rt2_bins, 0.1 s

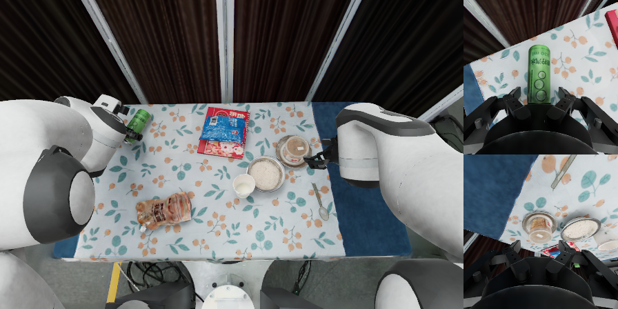R 539 -284 125, 41 40 -82, -70 72 0, 85. L 614 373 40, 31 -13 -94, -36 -93 1, 85. Camera 188 -23 878, 39 1 -92, 5 -100 1

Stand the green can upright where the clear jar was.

0 128 128 128 128 128 128 0 128 127 126 128 128 128 0
